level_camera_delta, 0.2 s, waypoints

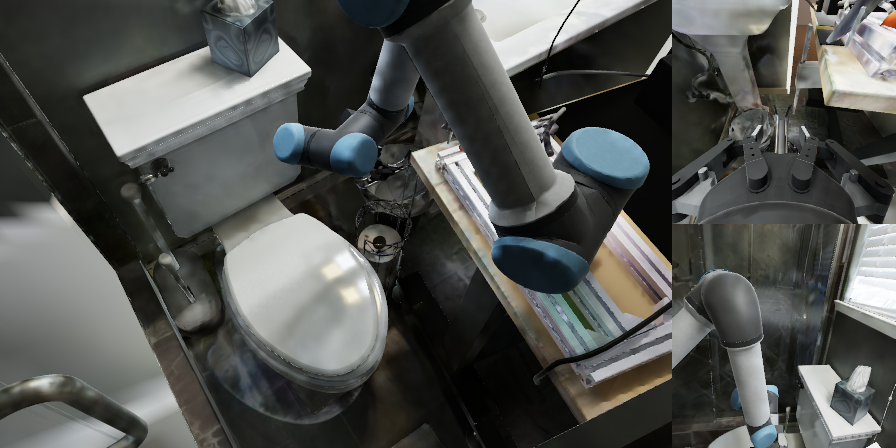R 109 853 737, 69 61 39, 50 0 -87, 57. Camera 1162, 0 84 55, 100 0 0

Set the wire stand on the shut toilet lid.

R496507497500500500501
